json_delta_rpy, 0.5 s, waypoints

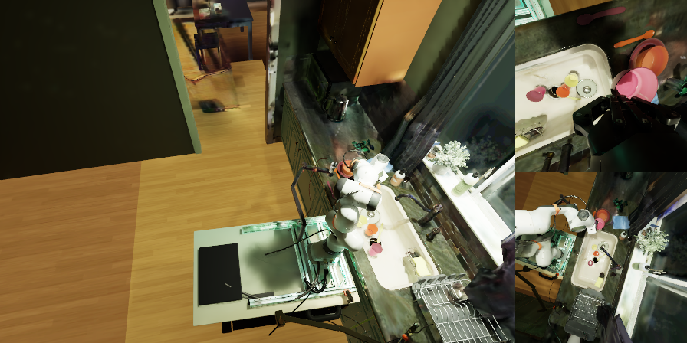R 310 386 162, 9 19 -98, 24 95 21, 3. Camera -558 -589 1702, 7 60 -80, 99 -12 0

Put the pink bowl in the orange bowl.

{"arm": {"position": {"x": -1.3, "y": 155.7, "z": -29.0}, "rotation": {"roll": -0.5, "pitch": 2.6, "yaw": 18.4}, "grip": 0.00}}
